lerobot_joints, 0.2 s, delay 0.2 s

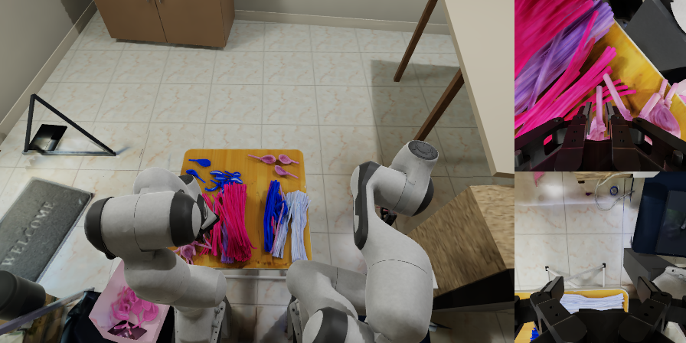R joints -14 -47 -19 -155 -14 108 23, 249 -389 307, -1 2 -100, -100 2 1, 85. L joints -5 -6 8 -172 -8 152 98, 247 213 45, -23 -10 -97, -73 67 11, 17. Camera -198 -19 1247, 53 2 -85, 2 -100 -1
{"right_j1.pos": -14.1, "right_j2.pos": -47.3, "right_j3.pos": -19.2, "right_j4.pos": -155.5, "right_j5.pos": -13.9, "right_j6.pos": 108.3, "right_j7.pos": 23.4, "right_grip.pos": 100, "left_j1.pos": -5.1, "left_j2.pos": -6.1, "left_j3.pos": 8.3, "left_j4.pos": -171.8, "left_j5.pos": -8.5, "left_j6.pos": 151.7, "left_j7.pos": 97.8, "left_grip.pos": 20}

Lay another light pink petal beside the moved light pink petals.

{"right_j1.pos": -14.1, "right_j2.pos": -47.3, "right_j3.pos": -19.2, "right_j4.pos": -155.5, "right_j5.pos": -13.9, "right_j6.pos": 108.3, "right_j7.pos": 23.4, "right_grip.pos": 100, "left_j1.pos": -5.8, "left_j2.pos": -2.4, "left_j3.pos": 8.5, "left_j4.pos": -171.1, "left_j5.pos": -10.2, "left_j6.pos": 153.9, "left_j7.pos": 100.4, "left_grip.pos": 20}
